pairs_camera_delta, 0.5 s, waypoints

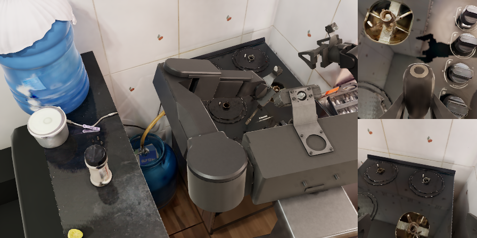R 467 -249 1287, -56 -31 77, 79 -49 37, 99. L 321 -79 1349, 46 25 85, 58 64 -50, 25. Camera 1148, -1 -61 -79

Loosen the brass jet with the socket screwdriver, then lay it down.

R: position x=+0 y=+0 z=+0 rotation rx=+0.0 ry=-0.1 rz=+0.0 | L: position x=+21 y=+20 z=+29 rotation rx=+0.2 ry=+0.4 rz=+0.2 grip=-25
